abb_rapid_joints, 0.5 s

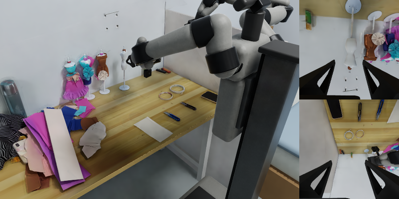R joints -35 83 -4 -140 -5 -46 -89, 369 -180 351, 30 -1 -95, 4 100 0, 89. L joints -64 24 -80 -85 -91 10 -54, 621 25 208, 91 6 -41, -6 100 0, 75. Camera -409 805 772, 63 -55 -54, -66 -75 0
T_ROB_R: MoveAbsJ [-35.0,83.2,-4.1,-140.4,-4.9,-46.2,-89.0], vmax, fine, tool0;
T_ROB_R: g_MoveTo 89.5;
T_ROB_L: MoveAbsJ [-63.9,23.7,-80.2,-84.9,-91.1,9.8,-53.7], vmax, fine, tool0;
T_ROB_L: g_MoveTo 75.3;

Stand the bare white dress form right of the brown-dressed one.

T_ROB_R: MoveAbsJ [-35.5,82.7,-4.4,-140.3,-4.5,-46.1,-89.6], vmax, fine, tool0;
T_ROB_R: g_MoveTo 89.4;
T_ROB_L: MoveAbsJ [-64.8,25.7,-81.7,-88.4,-90.9,11.1,-56.4], vmax, fine, tool0;
T_ROB_L: g_MoveTo 76.2;
